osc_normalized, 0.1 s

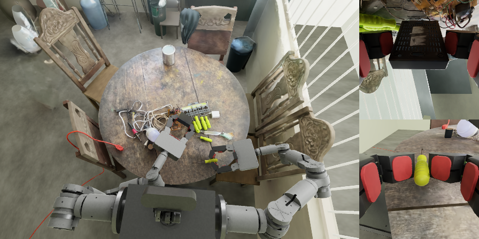R 299 -209 63, -20 92 -34, 98 21 -2, 2. L 555 -26 93, 87 -32 -36, 43 87 26, 74. Camera 28 -24 1317, 40 2 -91, 8 -100 1

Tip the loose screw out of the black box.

[0.000, 0.000, 0.000, 0.000, 0.000, 0.000, 1.00, -0.019, 0.000, -0.018, -0.043, -0.072, 0.010, -0.18]
